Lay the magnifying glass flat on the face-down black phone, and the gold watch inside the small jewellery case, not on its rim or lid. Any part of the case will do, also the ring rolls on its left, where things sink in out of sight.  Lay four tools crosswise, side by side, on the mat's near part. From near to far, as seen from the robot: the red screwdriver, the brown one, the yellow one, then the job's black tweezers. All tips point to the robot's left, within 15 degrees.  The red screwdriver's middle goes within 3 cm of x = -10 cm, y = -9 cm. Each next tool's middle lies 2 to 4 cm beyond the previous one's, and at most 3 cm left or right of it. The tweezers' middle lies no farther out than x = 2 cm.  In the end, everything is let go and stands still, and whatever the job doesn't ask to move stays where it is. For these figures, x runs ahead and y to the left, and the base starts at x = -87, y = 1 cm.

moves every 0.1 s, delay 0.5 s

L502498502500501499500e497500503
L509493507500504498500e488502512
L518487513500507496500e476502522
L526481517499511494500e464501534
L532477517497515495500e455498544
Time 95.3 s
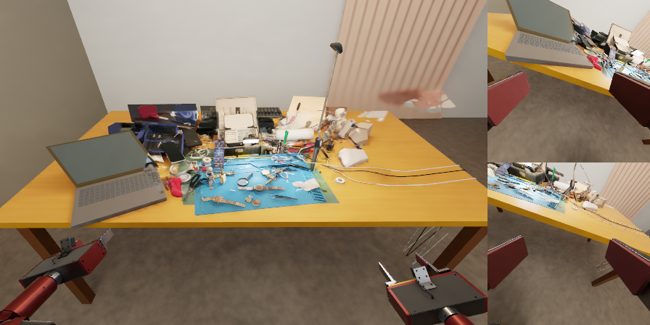C537 R606648338501534594595471509092e627649197 L393646358500534594594467512092e401662222 E500536

L534475513495517496500e447492552
L534476507493518499500e441484557
L530479500490519502500e438475560
L521483492488518506500e437464561
L509488484486515511500e437454557
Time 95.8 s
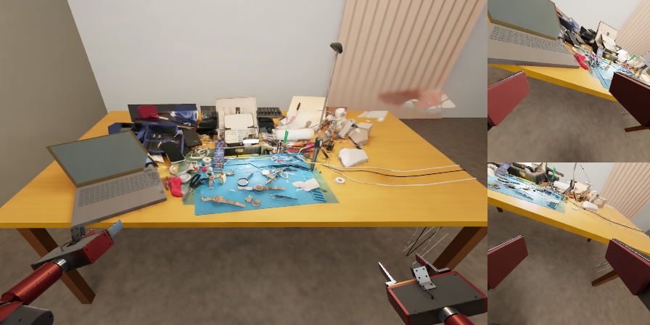C537 R606648338501534594595471509092e627649197 L403640363516535592592460499092e390662233 E500536

L494493477485512515500e439446552
L479495473484509518500e443439543
L465495470484506520500e447435535
L456494469486503520500e453435524
L451493470487499520500e460438515
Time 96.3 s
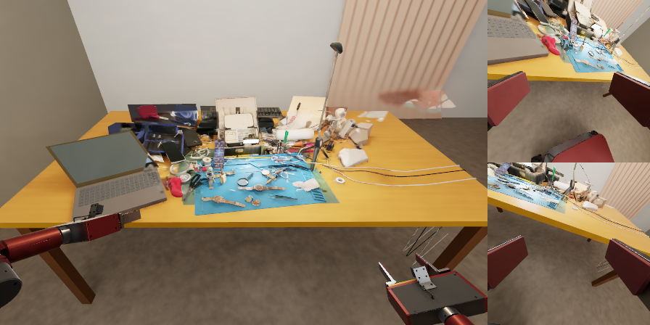C537 R606648338501534594595471509092e627649197 L419630363544552573588460476092e359649263 E500536

L450491473489497518500e468444510
L456489477491497515500e476455503
L467491482493497511500e483466502
L480494490497498507500e490480500
L492497497500499503500e496493500
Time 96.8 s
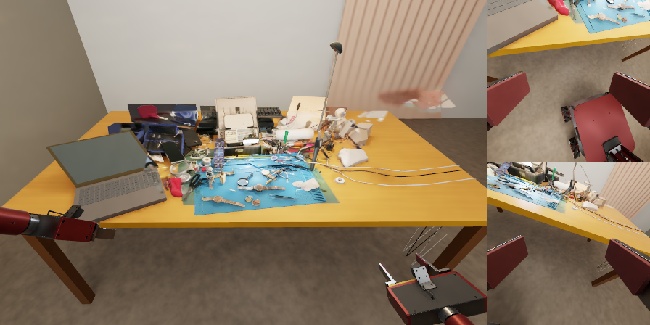C537 R606648338501534594595471509092e627649197 L404628346529583547595482473092e331619282 E500536

L498499500
hold
hold
L498500501
L498500501
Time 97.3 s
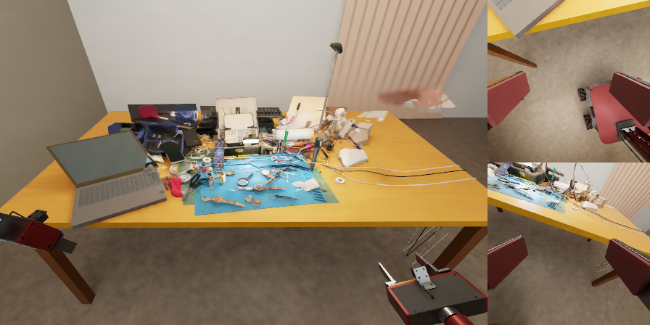C537 R606648338501534594595471509092e627649197 L388625337509593536597499477092e321600284 E500536

hold
B504498497
B509496493
B513494489
B517492487
B518492486
B518492485
B518492485
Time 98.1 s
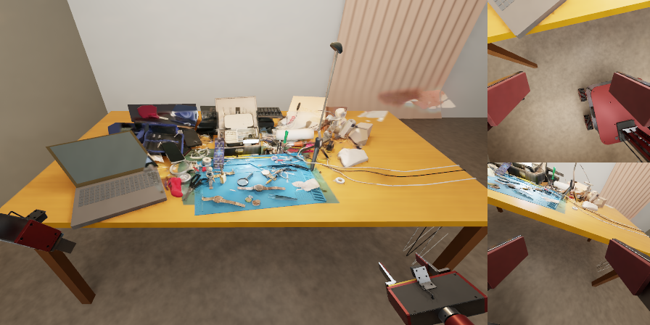C537 R606648338501534594595471509092e627649197 L387624337509593537597500477092e321599285 E500536

B518491485
B518491485
B518491485
B518492485
B518492485
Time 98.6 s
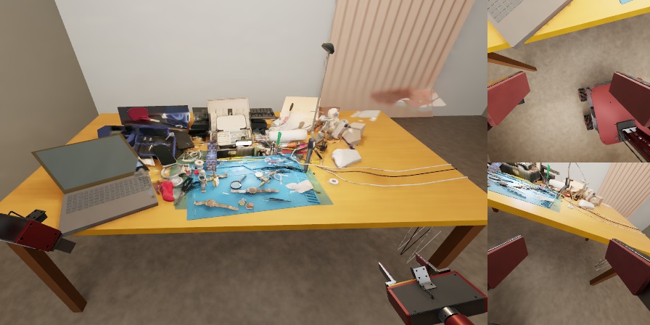C536 R603645342500534594595471510092e625646201 L384621339508593537598500478092e318596286 E500536

B517492485
B517492485
B517491485
B518491485
B518491485
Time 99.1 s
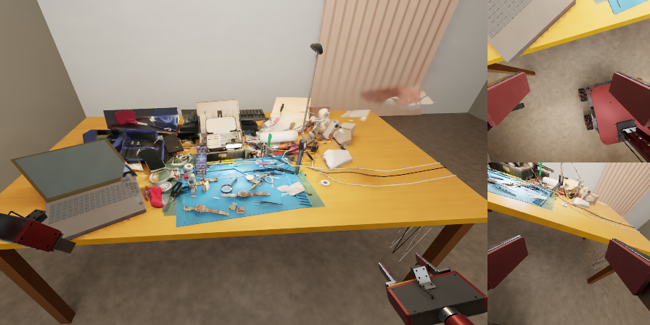C535 R608646345500534594595471510092e630647204 L389622340508593537598500479092e323597287 E500536

B518492485
B518492485
B518492485
B518492485
B518492485
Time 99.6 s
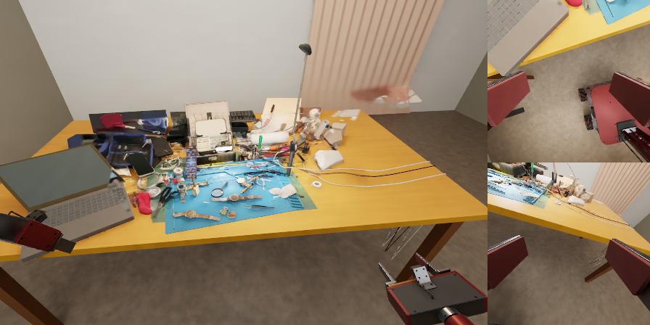C536 R604648337502534594595471509092e624648195 L385624337509593537597500477092e318599285 E500536

B518492485
B518492485
B518491485
B518491485
B518491485
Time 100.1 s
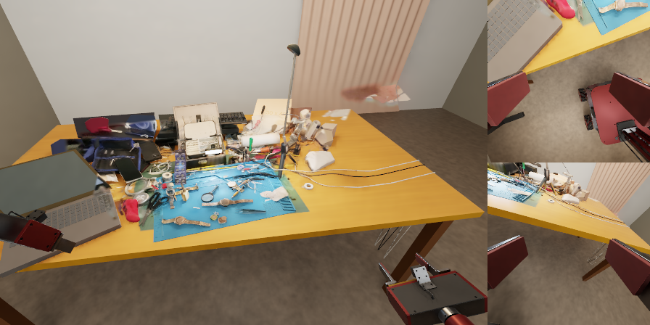C536 R606645338501534594595471509092e627646197 L387621337509593537597500478092e321596284 E500536

B518492485
B518492485
B518492485
B518492485
B518492485
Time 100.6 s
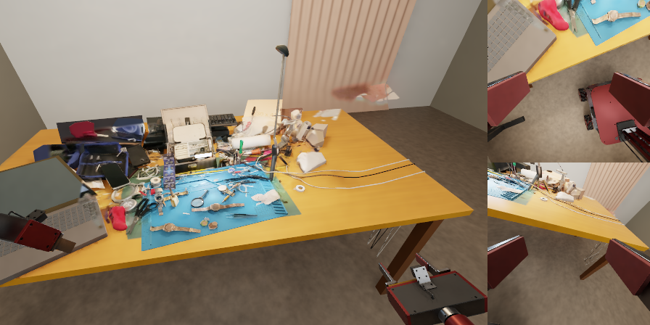C536 R610642339500534594595471510092e631643198 L391618336509593537598500478092e325593283 E500536

B518492485
B518492485
B518492485
B518492485
B518492485
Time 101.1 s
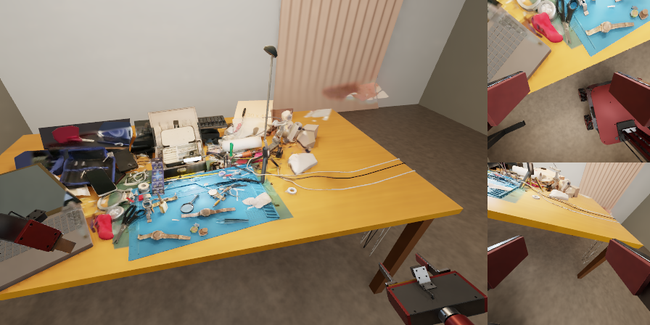C535 R607645340500534594595471510092e629646199 L388621336508593537598500478092e322596283 E500536

B518492485
B518492485
B518492485
B518492485
B518492485
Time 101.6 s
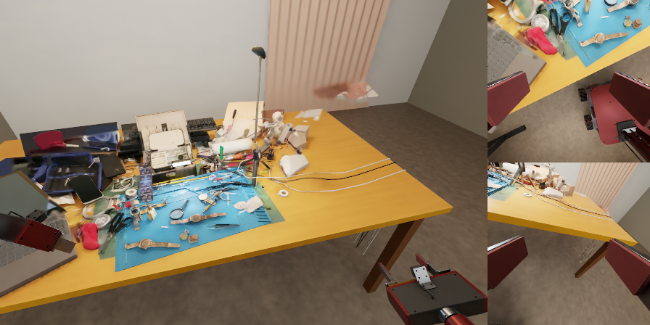C535 R607646338501534594595471509092e627647197 L388622337509593537597500477092e322597285 E500536

B518492485
B518492485
B518492485
B518492485
B518492484
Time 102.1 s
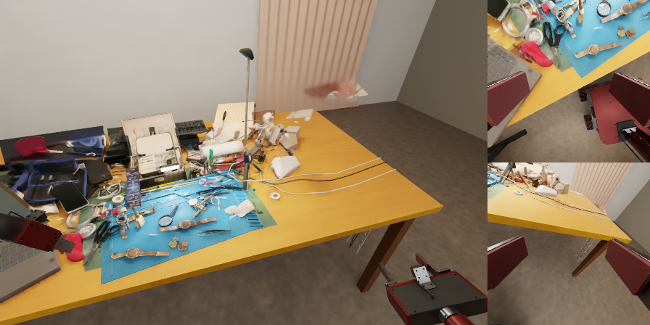C535 R606645340501534594595471509092e627646198 L387621338509593537597500478092e321596285 E500536

B518492485
B518492485
B518492485
B518492485
B518492485
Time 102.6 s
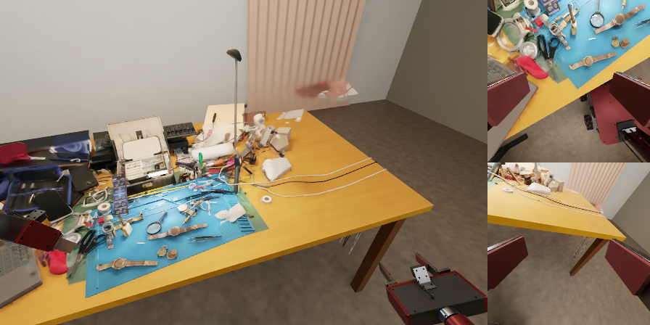C536 R606644339500534594595471510092e629645198 L387620334508593537598500479092e322595281 E500536

B518492485
B518492485
B518492485
B518492485
B518492485
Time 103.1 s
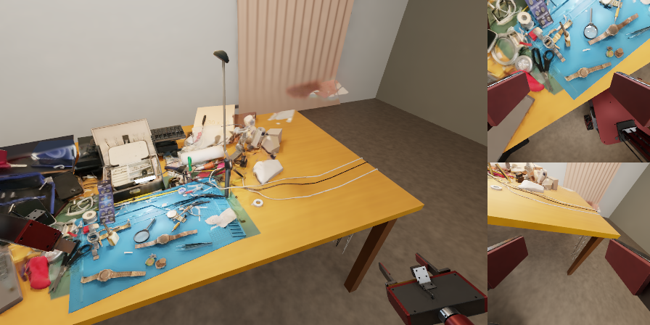C536 R603647339501534594595471509092e624647197 L384622337509593537597500478092e318597284 E500536

B518492485
B518492484
B518492485
B518492485
B518492485
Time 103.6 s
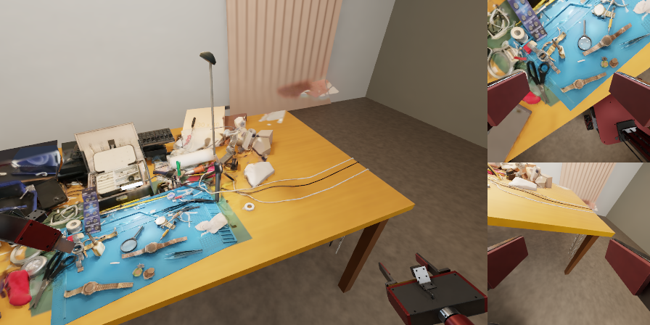C536 R605645337500534594595471510092e627646196 L386621334509593537598500478092e320596281 E500536

B518492485
B518492485
B518492484
B519492485
B519492485
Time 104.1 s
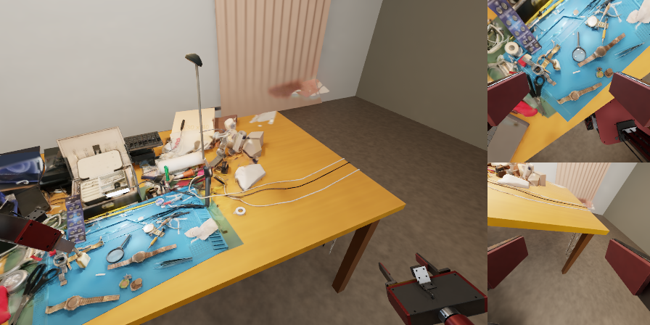C536 R602648339501534594595471510092e623649198 L383624336509593537598500478092e317599284 E500536

B519492485
B518492485
B513495489
B509497493
B505499496
